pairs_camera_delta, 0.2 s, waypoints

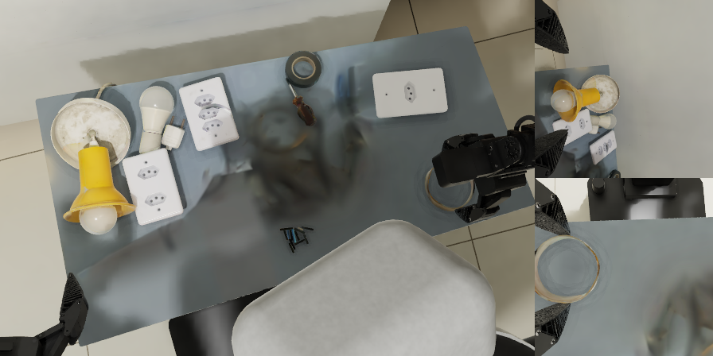R 307 14 1121, -24 23 94, -22 -96 18, 81. L -305 122 879, -1 -72 69, 100 -3 -2, 92. Camera 1141, 0 -18 -98

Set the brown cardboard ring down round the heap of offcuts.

R: position x=-55 y=+13 z=-6 rotation rx=+0.0 ry=-0.6 rz=-0.1 grip=-8
